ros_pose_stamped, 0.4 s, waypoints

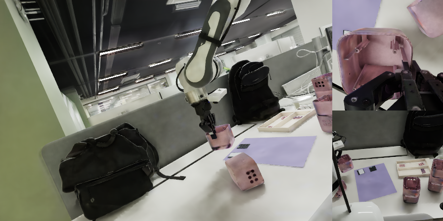R 528 245 175, 0 -6 -100, -58 81 -5, 4. Camera -83 600 399, 95 -30 -7, -31 -88 -36
pose: {position: {x: 0.5281, y: 0.2447, z: 0.1752}, orientation: {x: 0.303, y: -0.953, z: 0.030, w: 0.007}}
gripper: {position: 0.0040}

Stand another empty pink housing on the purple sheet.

pose: {position: {x: 0.4909, y: 0.1858, z: 0.2045}, orientation: {x: 0.093, y: -0.995, z: 0.024, w: 0.001}}
gripper: {position: 0.0000}
